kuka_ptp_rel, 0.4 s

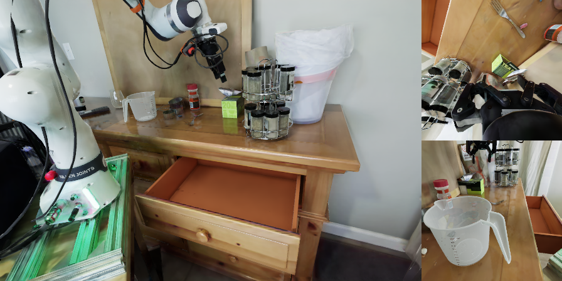R joints -2 0 29 -129 -15 142 42, 532 240 175, 30 -1 -95, 6 100 0, 84. Camera 217 -590 350, 25 85 -46, 94 -32 -10

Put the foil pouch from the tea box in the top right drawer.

PTP_REL {A1 -0.29, A2 4.32, A3 -0.21, A4 5.71, A5 4.57, A6 -4.69, A7 9.83}
GRIP(84.2)
